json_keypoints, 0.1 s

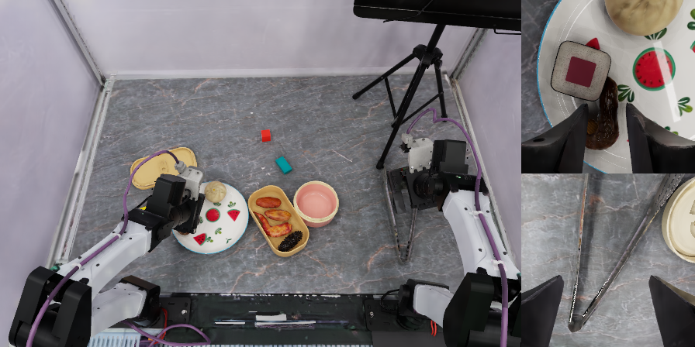R 254 -330 99, 50 5 -87, 22 -97 7, 84. L 234 222 33, 57 -18 -80, -31 -95 0, 34. Camera -169 7 969, 49 3 -87, 1 -100 -3
{"right": {"points": [194.3, -336.6, 202.7, 242.4, -279.7, 95.2, 265.3, -380.9, 102.2]}, "left": {"points": [165.3, 244.2, 128.8, 225.1, 196.4, 32.4, 242.0, 248.0, 32.6]}}

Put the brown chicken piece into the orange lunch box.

{"right": {"points": [194.4, -336.5, 202.8, 242.5, -279.7, 95.3, 265.4, -380.9, 102.3]}, "left": {"points": [165.2, 243.8, 126.7, 223.2, 195.7, 29.5, 240.7, 246.7, 29.6]}}
